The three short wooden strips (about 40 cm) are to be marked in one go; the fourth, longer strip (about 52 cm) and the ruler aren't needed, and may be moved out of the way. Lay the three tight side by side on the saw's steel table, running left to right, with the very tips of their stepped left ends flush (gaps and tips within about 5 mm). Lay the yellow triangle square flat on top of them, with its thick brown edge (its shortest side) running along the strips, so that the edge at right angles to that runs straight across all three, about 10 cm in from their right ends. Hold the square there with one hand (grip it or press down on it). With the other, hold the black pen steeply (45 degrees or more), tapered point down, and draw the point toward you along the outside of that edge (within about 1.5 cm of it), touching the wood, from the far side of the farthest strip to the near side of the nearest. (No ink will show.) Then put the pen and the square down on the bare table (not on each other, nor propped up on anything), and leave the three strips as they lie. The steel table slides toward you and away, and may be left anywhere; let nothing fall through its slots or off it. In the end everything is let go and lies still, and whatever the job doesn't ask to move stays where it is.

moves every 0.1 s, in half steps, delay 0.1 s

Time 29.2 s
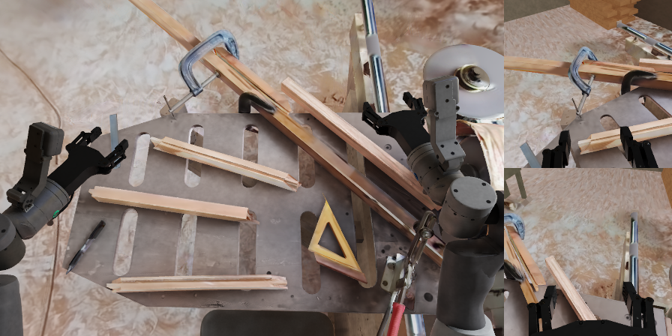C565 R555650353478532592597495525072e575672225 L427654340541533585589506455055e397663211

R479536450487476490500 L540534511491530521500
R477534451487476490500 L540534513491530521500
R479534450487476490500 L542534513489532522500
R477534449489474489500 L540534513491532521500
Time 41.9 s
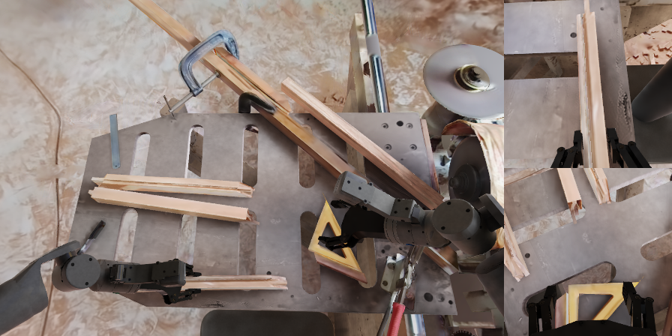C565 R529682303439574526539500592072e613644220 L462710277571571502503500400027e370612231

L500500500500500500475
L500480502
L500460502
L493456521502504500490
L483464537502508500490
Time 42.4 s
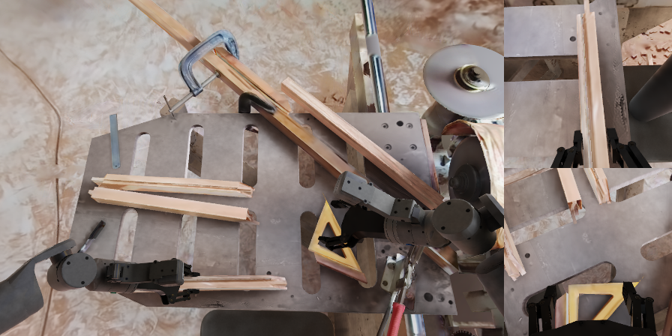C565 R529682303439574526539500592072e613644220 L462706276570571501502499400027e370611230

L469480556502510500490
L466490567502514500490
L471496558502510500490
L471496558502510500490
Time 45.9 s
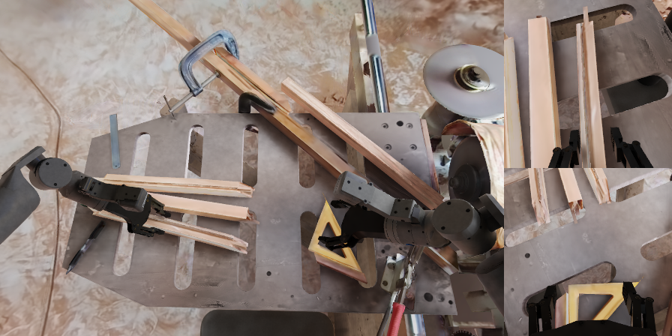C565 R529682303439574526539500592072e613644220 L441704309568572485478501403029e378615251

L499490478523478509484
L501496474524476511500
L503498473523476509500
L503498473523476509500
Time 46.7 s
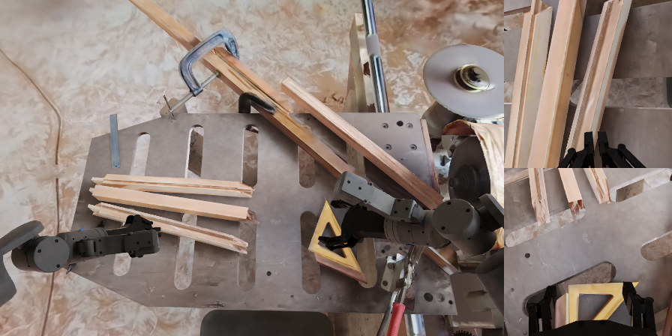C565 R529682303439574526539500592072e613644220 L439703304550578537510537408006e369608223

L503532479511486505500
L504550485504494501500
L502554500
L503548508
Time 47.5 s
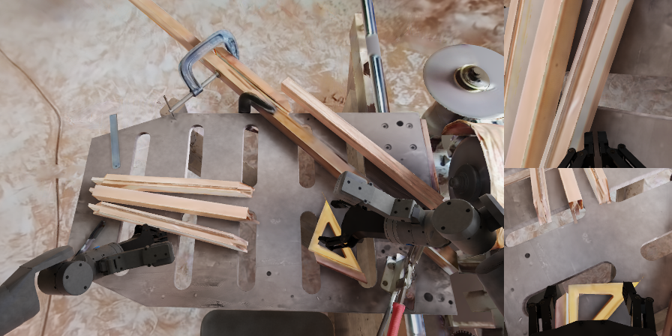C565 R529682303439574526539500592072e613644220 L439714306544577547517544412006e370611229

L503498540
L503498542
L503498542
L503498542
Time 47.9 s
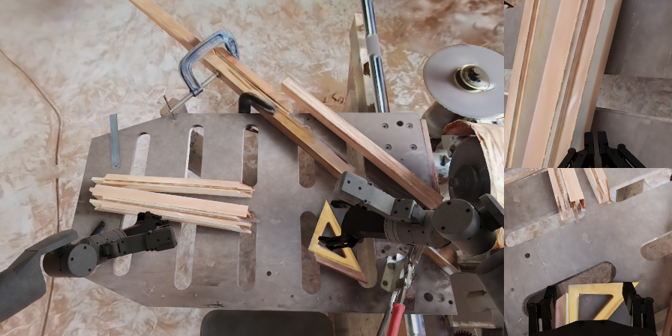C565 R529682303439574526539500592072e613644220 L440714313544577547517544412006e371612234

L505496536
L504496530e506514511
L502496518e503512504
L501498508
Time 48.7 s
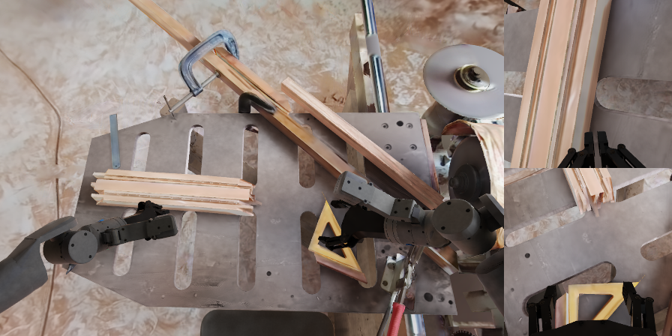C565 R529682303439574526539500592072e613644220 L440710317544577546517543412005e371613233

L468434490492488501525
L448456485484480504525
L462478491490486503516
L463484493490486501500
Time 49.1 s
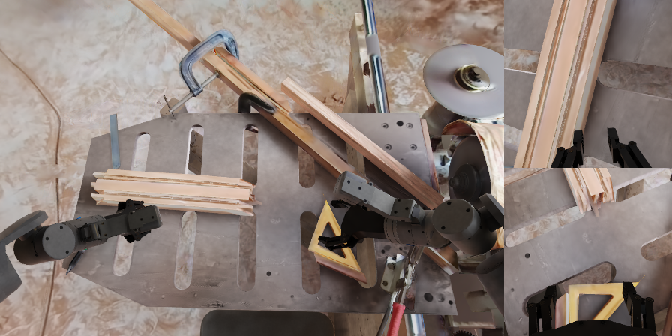C565 R529682303439574526539500592072e613644220 L433700313538582543525536410028e369608225

L445488481480480503500
L450486490486482504500
L451486492486482504500
L439488482480478505500
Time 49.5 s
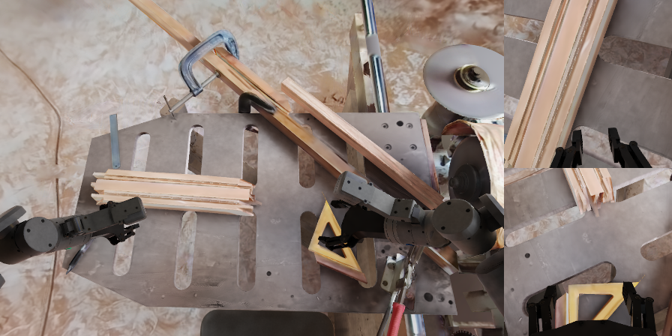C565 R529682303439574526539500592072e613644220 L424698310532587538535527410029e369607220

L448488491486482504500
L450488490486482504500
L439488482480478505500
L448488489486482504500
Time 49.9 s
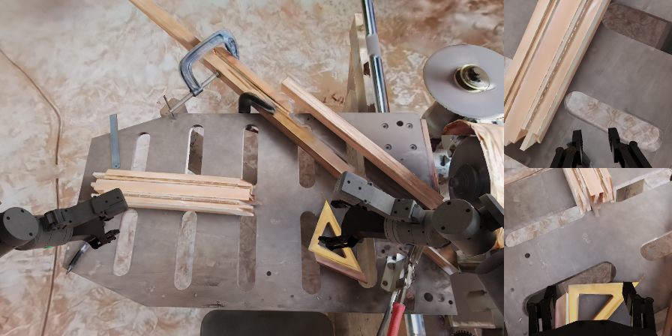C565 R529682303439574526539500592072e613644220 L413696306524592530547516413029e369606218

L453488492486482504500
L450490486482480504500
L452488490486482504500
L473492497494492503500
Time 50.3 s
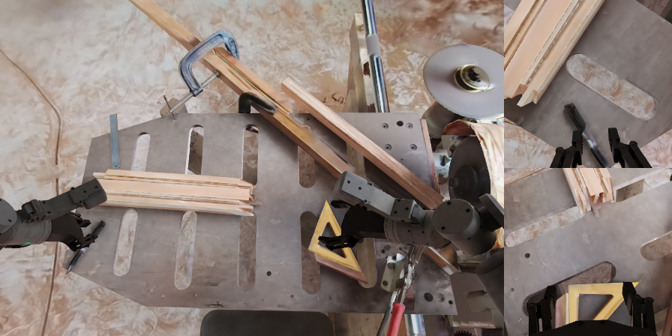C565 R529682303439574526539500592072e613644220 L402694302517596521558507419029e369606217

L477494497494492501500
L475494493492490501500
L473494495492492503500
L479494497494494503500
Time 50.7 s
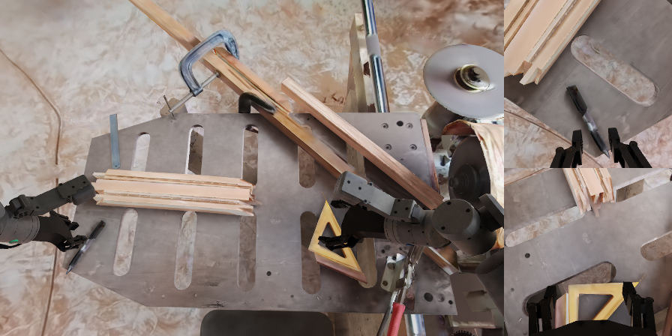C565 R529682303439574526539500592072e613644220 L397693301515597517563504423029e369606217

L486496500496494501500
L488496500496494501500
L488496498496494501500
L488496498496496501500
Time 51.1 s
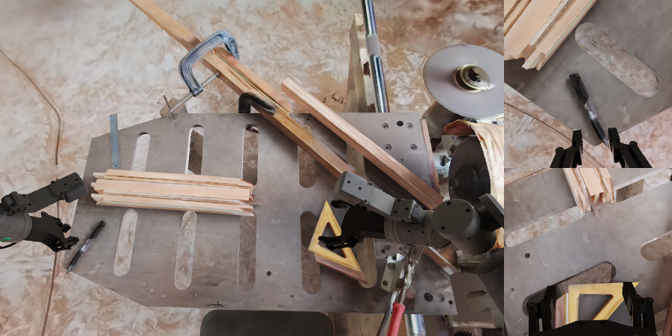C565 R529682303439574526539500592072e613644220 L394692300513598514567501425029e369606217

L488498500496496501500
L494498503
hold
hold
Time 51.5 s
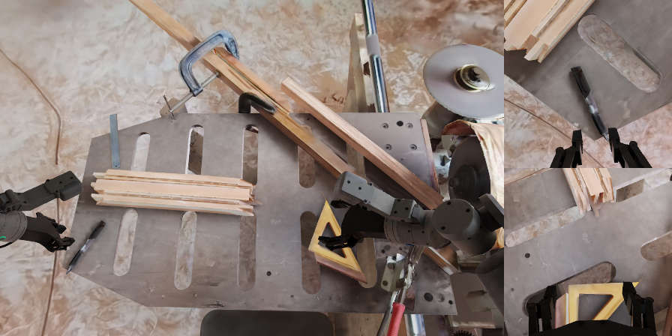C565 R529682303439574526539500592072e613644220 L392692299513598512568500427029e369606218

hold
L497506527500516502490
L492512549499530504490
L493516557499534504493
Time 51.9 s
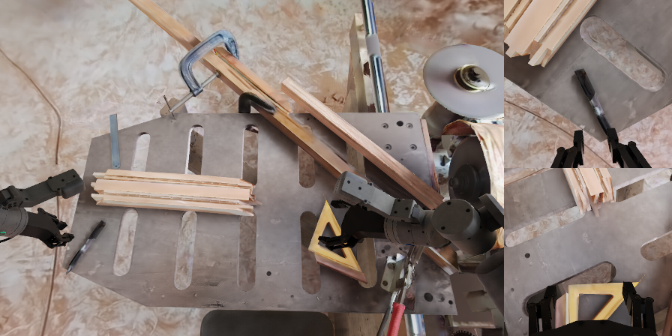C565 R529682303439574526539500592072e613644220 L391693303512599511562501422024e369606221

L493516557499534504500
L493516557499534504500
L492516560499534504500
L491516558499534504500
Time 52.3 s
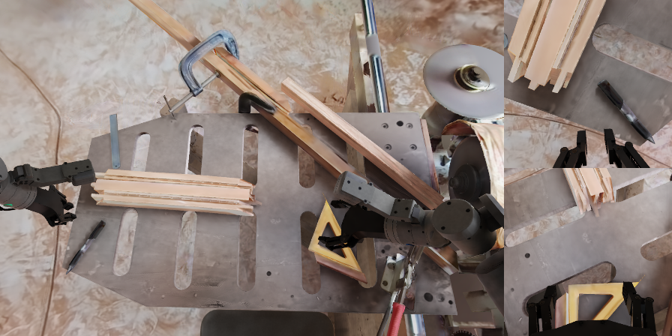C565 R529682303439574526539500592072e613644220 L389696315511599507540502408020e371609235

L491516558499534504500
L491516558497534504500
L489516558497534504500
L489516558499534504500
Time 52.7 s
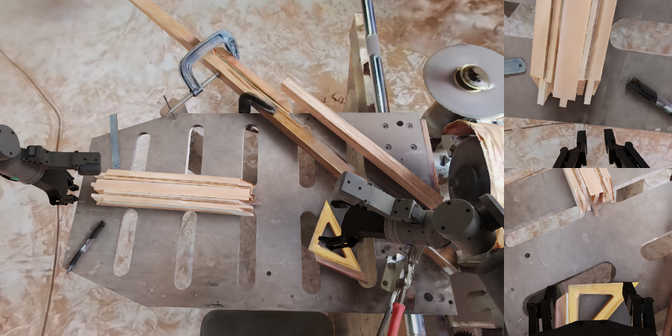C565 R529682303439574526539500592072e613644220 L388699327510599503514501401020e376611248

L489516558499534504500
L492520549499528504500
L495526539499522504500
L498534518498512502500
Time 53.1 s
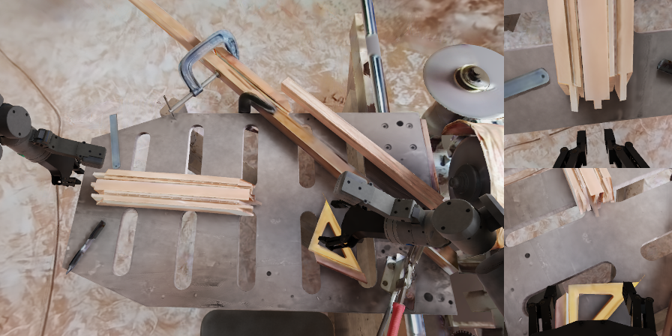C565 R529682303439574526539500592072e613644220 L386702338507600500491501400020e383613260

L503540506e517502520
L504536497e512498513
L501528496
L510514499
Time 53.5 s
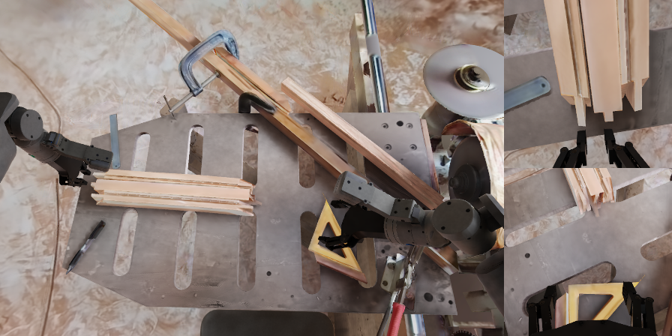C565 R529682303439574526539500592072e613644220 L386709340507600499488500401020e387614265

L516508496
L518504498
L516502498
L510500499e501488504
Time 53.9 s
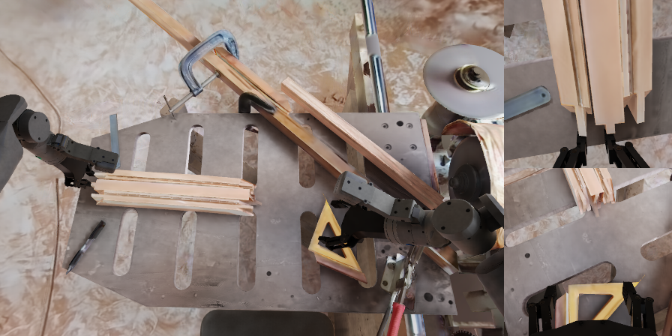C565 R529682303439574526539500592072e613644220 L389710339506600499488500401020e387614265

Le501488504
L494490501
L490482501
L490466497500498500500
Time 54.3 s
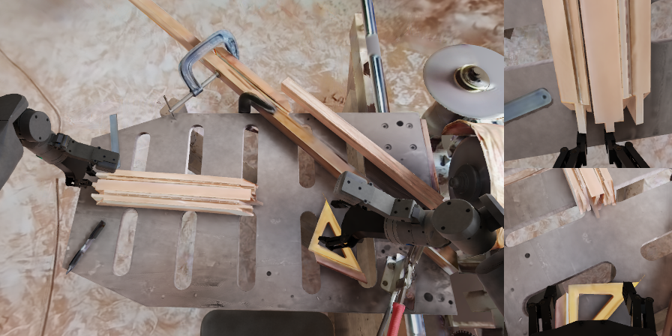C565 R529682303439574526539500592072e613644220 L389709339506600499488500401020e387612265

L491454493500494500500
L501462478500482500510
L507476463500472502510
L512486450500468502507e468472458
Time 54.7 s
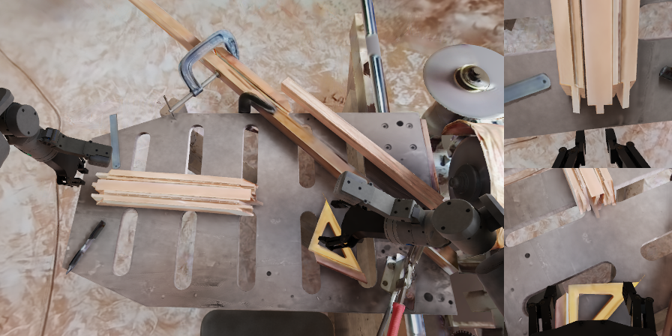C565 R529682303439574526539500592072e613644220 L388702336506600499498500400026e383609261

L514490450500466502500e472474457
L507492445499466504500
L511492446498464502500
L513492446500464502500
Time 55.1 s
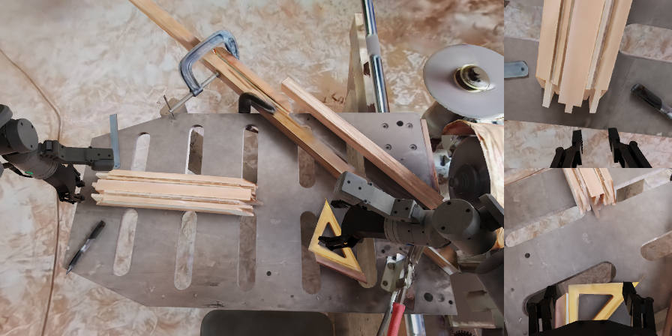C565 R529682303439574526539500592072e613644220 L390700326503600500524499403029e378605252

L513492448500466502500
L514492452500468500500
L511492462500474500500
L508494469500478502500
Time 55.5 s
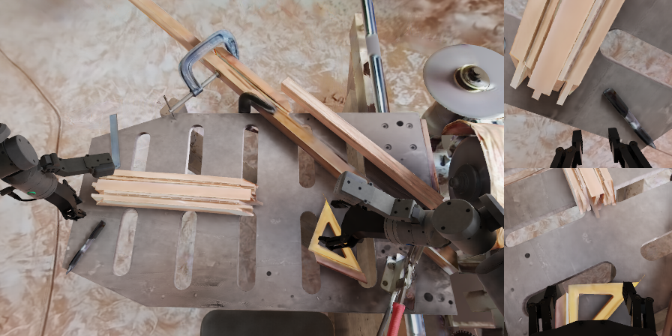C565 R529682303439574526539500592072e613644220 L393698316501600500548500412029e374605244

L506496483500488502500
L504498483500492500500
L504498481500488500500
L504498481500488500500
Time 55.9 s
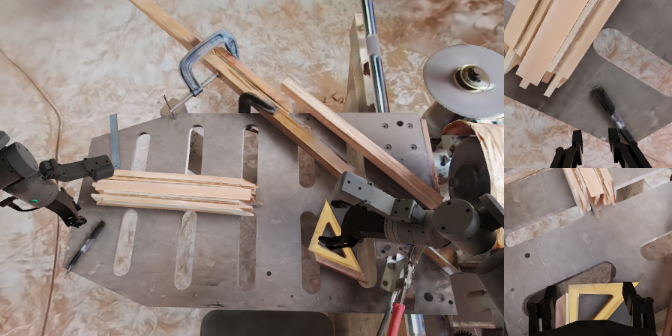C565 R529682303439574526539500592072e613644220 L394697312500600501557500418029e372605241

L504500485500490500500
L502500486500490500500
L502500484498490500500
L502498486498492500500
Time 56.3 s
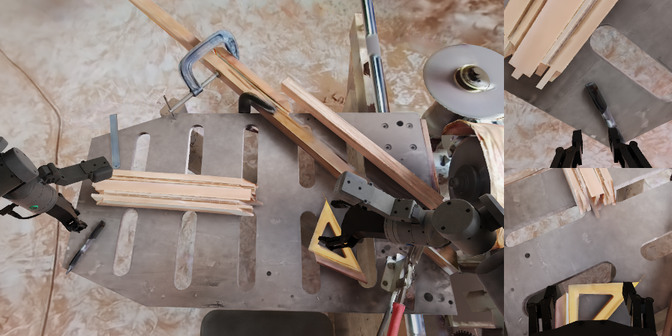C565 R529682303439574526539500592072e613644220 L394697309500600500563500423029e372605238

L503500492
L501500496
hold
hold
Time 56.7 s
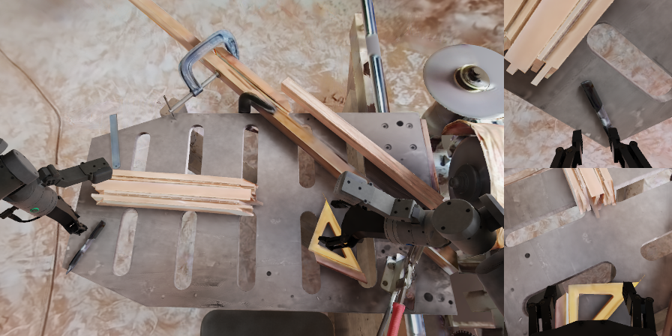C565 R529682303439574526539500592072e613644220 L395697307500600500565500424029e372606238

hold
R504512487497500494462 L502516498493488507500
R509524477494500487462 L502530500485478512500
R510530470494500485474 L506536503484476514500
R511528472494498485492 L504538503484476514500
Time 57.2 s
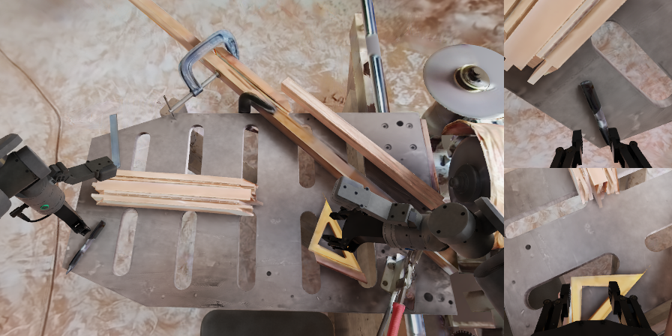C565 R530686301443579525540500592039e614643220 L396701307496600493573498432029e374605245

R510530470492498485500 L490532503482476520500
R510528470494500485500 L489530506482476520500
R510528470494500485500 L487530508486482518500
R508530469494500485500 L491532505490486513500
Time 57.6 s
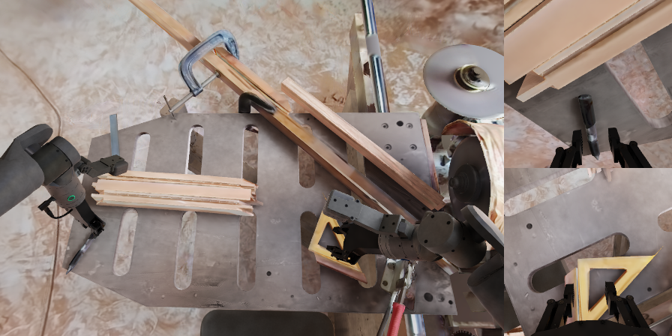C565 R532692295452585521540500592035e615641221 L397708307489597479585499447029e384598261

R508528471494500485500 L494532499495492507500
R508528471492498485500e506488513 L494530499
R511528472494498485500e506488515 L498526498
R511528474494500485500 L502522502
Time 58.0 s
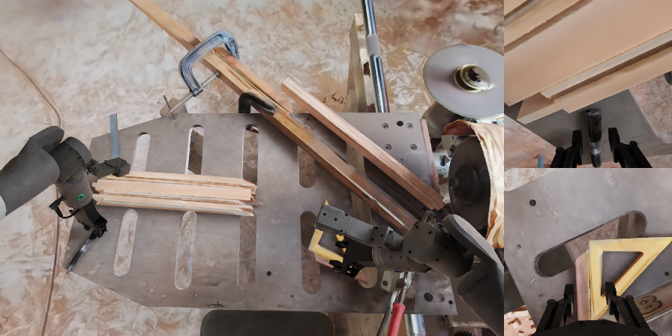C565 R535698289462591516540500592035e616640222 L396714307486596475587501451029e389600267

R506516483495500491500 L500512502500500500471
R499502494 L500504502500500500471
L500502502500502500483
L500500502500502500486
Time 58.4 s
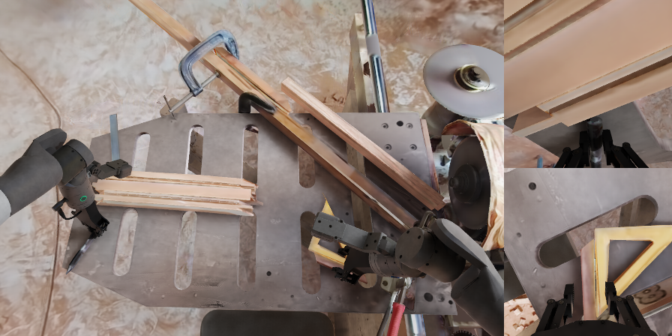C565 R536700287468594514540500592035e616639224 L396716307486596475587500451015e390601268

L500500500500500500486
L500500500500500500486
L506476501
L510450503502500498490
L524440513511498491490
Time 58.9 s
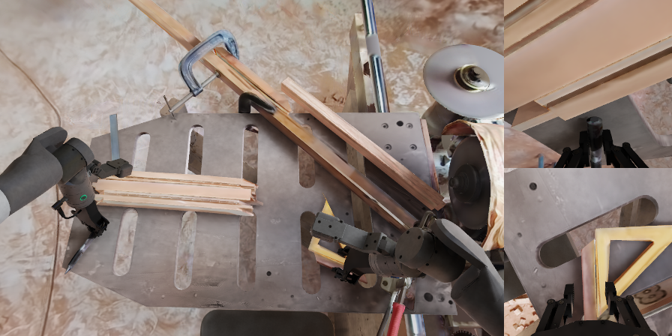C565 R536700287468594514540500592035e616639224 L397713307486596475587500451015e389600267

L530448516515496488490
L528458513513496488490
L524468511511498489490
L520474512509498491490
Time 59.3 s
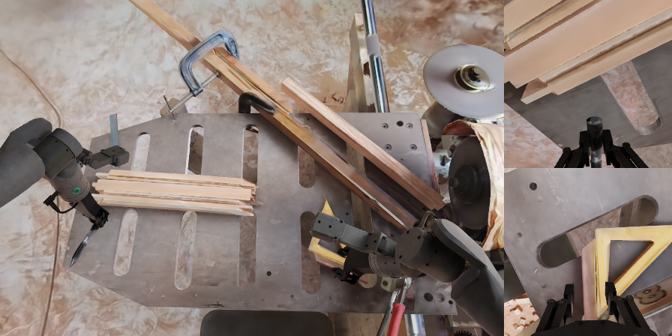C565 R536700287468594514540500592035e616639224 L402704310494598483588498453015e385595262

L519478510509498491490
L515482508507498493490
L511486507505498495490
L511488507505498495490
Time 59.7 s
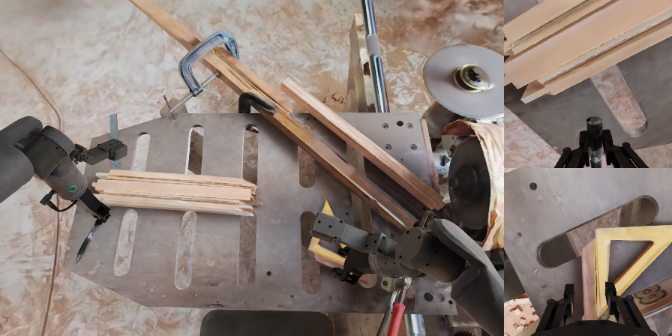C565 R536700287468594514540500592035e616639224 L406700312499599488589495454015e382594258

Re506490503 L511488505505498495490
Re506488503 L511488505505500495490
R504500501 L511488505505500495490
L506492503
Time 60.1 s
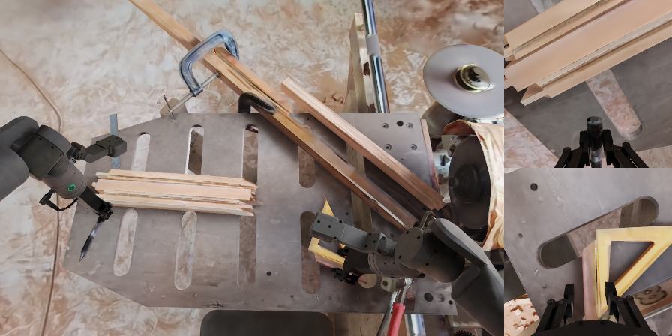C565 R536700287468594514540500592035e616638224 L408698313502600492589494454015e381594256

L502496502
hold
hold
hold
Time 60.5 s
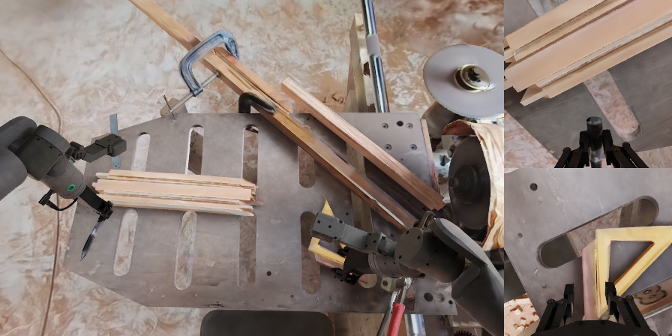C565 R536700287468594514540500592035e616638224 L408697313503600493589494454015e381593255

hold
hold
R500526500 L513488508511496491490
R500550500 L526476517522494483490
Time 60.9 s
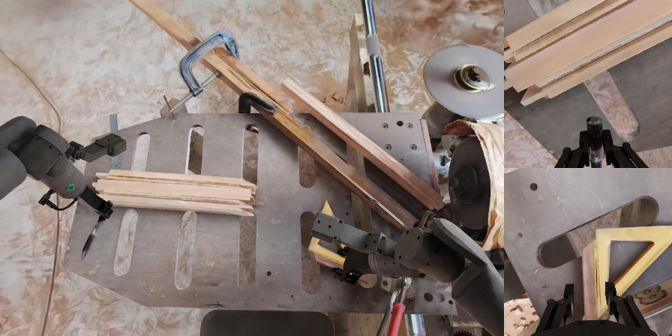C565 R536701287468594514539499592035e616638224 L409697314504600494589494455015e380594254

R497554494 L529470518526492481490
R495544495 L531470518526492481490
R496532497 L531470518526494481490
R494526497 L533470518525494479490
